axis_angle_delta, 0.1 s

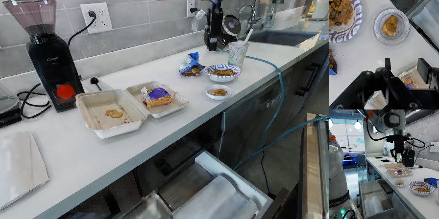R 433 -31 180, 1 -2 -100, -48 88 -3, 41. Camera 239 466 301, 52 -65 -56, -81 -58 -8

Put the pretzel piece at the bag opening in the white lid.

position: -0.4 1.2 0.2; rotation: 0.69 0.27 -0.67 2.2; gripper: 4.1
